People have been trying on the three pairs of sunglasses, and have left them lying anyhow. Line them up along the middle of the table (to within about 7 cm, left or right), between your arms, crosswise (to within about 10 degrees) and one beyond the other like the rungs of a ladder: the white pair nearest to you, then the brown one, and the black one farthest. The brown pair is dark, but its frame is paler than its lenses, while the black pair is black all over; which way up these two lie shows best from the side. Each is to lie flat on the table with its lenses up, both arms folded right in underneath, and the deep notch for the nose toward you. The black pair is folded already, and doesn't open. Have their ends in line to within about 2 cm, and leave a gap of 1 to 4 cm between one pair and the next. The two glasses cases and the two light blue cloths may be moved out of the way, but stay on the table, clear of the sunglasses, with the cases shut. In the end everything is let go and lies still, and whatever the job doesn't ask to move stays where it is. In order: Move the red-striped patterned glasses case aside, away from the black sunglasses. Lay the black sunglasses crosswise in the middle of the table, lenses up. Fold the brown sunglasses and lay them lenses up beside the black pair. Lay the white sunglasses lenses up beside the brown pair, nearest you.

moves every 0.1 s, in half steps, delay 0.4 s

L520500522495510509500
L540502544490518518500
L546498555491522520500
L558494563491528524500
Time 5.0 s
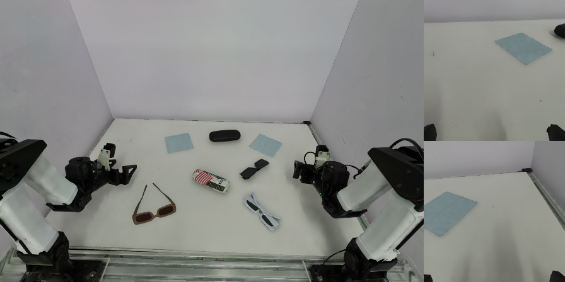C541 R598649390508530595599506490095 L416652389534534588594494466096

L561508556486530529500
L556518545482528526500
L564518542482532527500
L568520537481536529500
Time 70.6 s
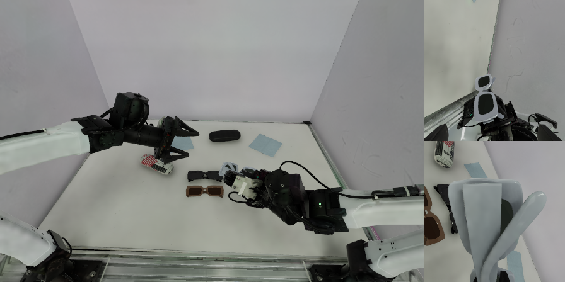C541 R524619351454529584538421548011 L489600362589543516541410514076

R471382504565472525500 L510450459470560500500
R471380498567470526500 L505450455468560499500
R483396494553478525500 L495466456473544499500
R493416491539484522500 L481482453477528500500
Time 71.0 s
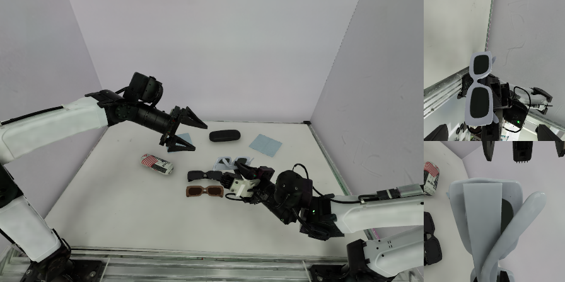C541 R518609353442503581536412530011 L495592361589543486545411511076

R502430488525490519500 L472490454480516502500
R507442492517494519500 L478480467488510498500
R510454497514496515500 L485474478491508495500
R510456497512498515500 L489472483494506494500
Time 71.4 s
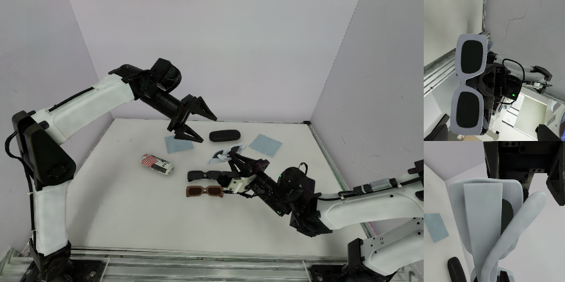C541 R514603354434486574537409516011 L499588361584542466547412508076

R509462499510498514500 L491476488496504492500
R509470499507498511500 L496488494495502496500
R507480498504500508500 L497496497
R504488499
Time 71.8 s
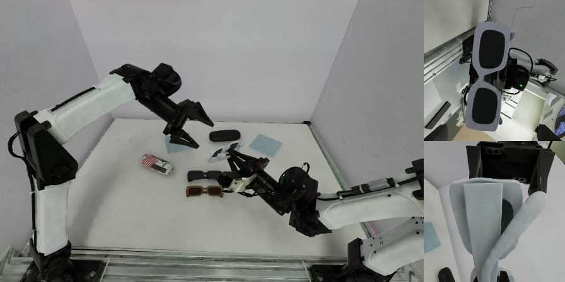C541 R513599353432480571540409512011 L497588357581542460550414510076

R503494499
R503496499
hold
hold
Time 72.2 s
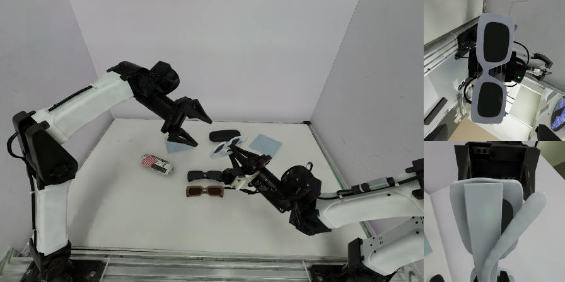C541 R514595353433475570544411510011 L496585356582539458548413512076

hold
R498506499
R497506501
R497506501
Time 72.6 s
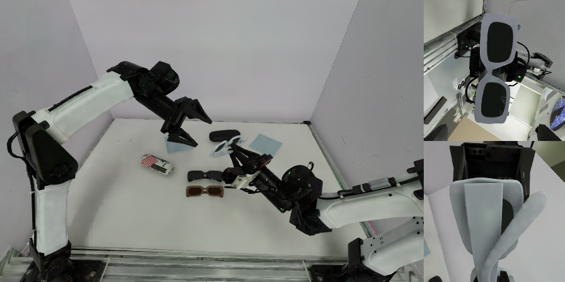C541 R514594353433474570545411509011 L496585355582539457548413512076

R499506502 L519504481511498493500
R499506502 L534506465519498490500
R499506502 L535502461519498488500
R499506502 L545484469522498487500
R499506502 L548482485519496490500
R499504502 L544498495512494496500
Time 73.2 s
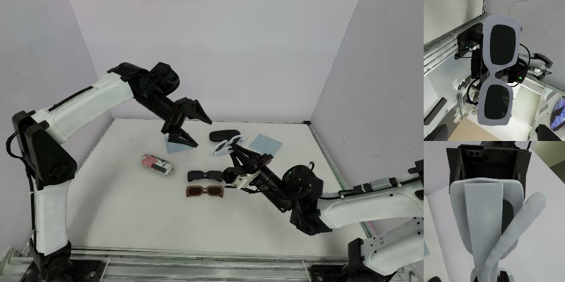C541 R514594353433473570545411509011 L496588355582539458548413513076

L540508495509494499500
L534510495506494500500
L523508500506494500500
L520504498506494500500
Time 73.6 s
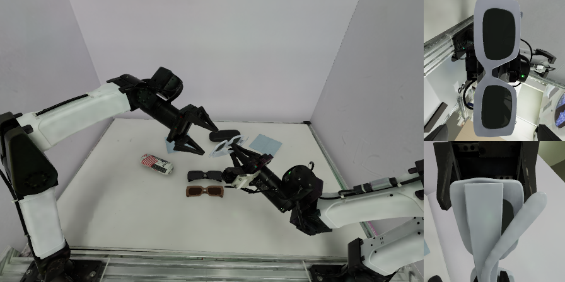C541 R514594353434474570545411509011 L501588349583537459543410507076

L520504497506494500500
L524506494506494502500
L524506492506496502500
L522502493506496500500
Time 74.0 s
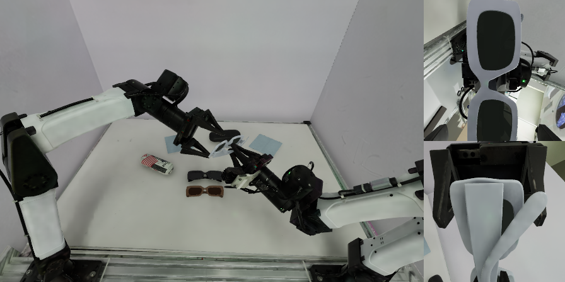C541 R514594353434474570544411509011 L505589349584537459543410506076

L516502497506494500500
L513504500506494502500
L508504501506494502500
L506500500506496502500
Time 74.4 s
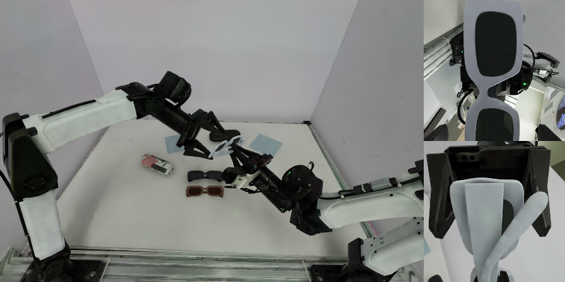C541 R514594353434474570544411509011 L507590348584537459543410506076

L507498498506496502500
L507498498506496502500
L507498498
L504496499
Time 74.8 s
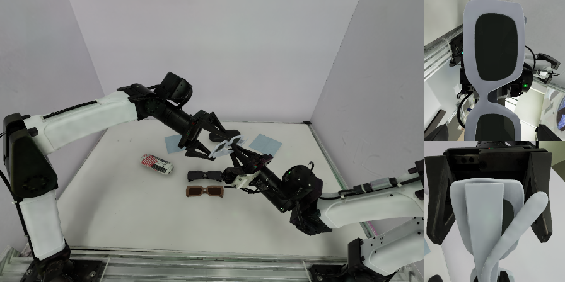C541 R514594353434474570544411509011 L508590348584537460543410506076

L502494501
L499492502
L498492499
L498492499
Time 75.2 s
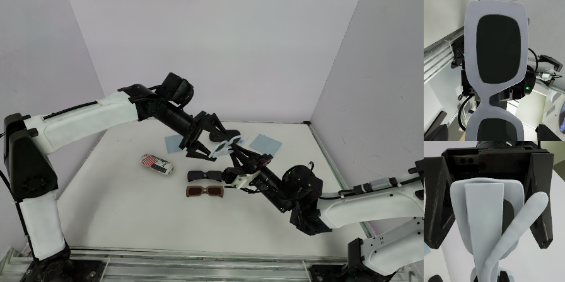C541 R514594353434474570544411509011 L509591347584539461544411505076

L499494497
L498494499
L498496499
hold
